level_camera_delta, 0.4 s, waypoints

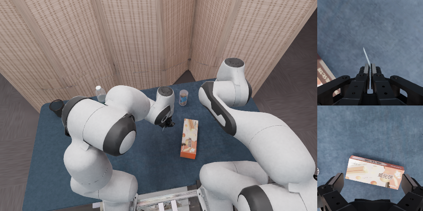R 269 823 507, 1 100 -2, 5 -2 -100, 85. L 22 1016 532, 1 100 0, -77 1 64, 3. Camera 1127, -1 83 55, 100 2 0

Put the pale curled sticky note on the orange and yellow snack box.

L604498442500489501498
